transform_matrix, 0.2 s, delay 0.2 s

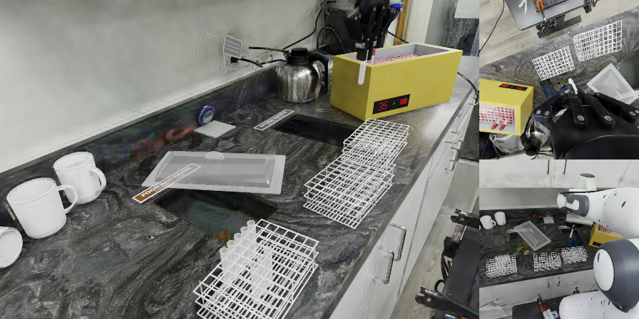R 459 -4 249, 3 -1 -100, 20 98 0, 12. Camera 105 671 414, 66 -57 -49, -68 -73 -7
matrix: -0.980 0.198 0.028 0.459 0.198 0.980 -0.008 -0.004 -0.029 -0.002 -1.000 0.249; gripper: 0.012

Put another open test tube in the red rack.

matrix: -0.972 0.234 -0.003 0.497 0.234 0.972 0.002 -0.148 0.003 0.001 -1.000 0.271; gripper: 0.000
